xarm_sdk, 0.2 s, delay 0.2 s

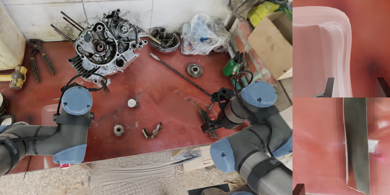R 283 -372 62, 1 1 -100, 10 -100 -1, 88. L 396 183 44, 20 26 -94, 3 -97 -26, 43. Camera 94 -1 795, 44 -14 -89, -16 -98 8
right.set_servo_cartesian([282.7, -371.6, 61.9, -179.7, -0.5, 5.6])
right.set_gripper_position(850)
left.set_servo_cartesian([395.8, 182.5, 43.8, -164.6, -11.7, -1.3])
left.set_gripper_position(414)

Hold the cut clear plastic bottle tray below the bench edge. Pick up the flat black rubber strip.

right.set_servo_cartesian([279.0, -372.0, 48.1, -179.7, -0.4, 5.7])
left.set_servo_cartesian([397.6, 184.3, 36.7, -164.9, -11.9, -1.2])
left.set_gripper_position(412)
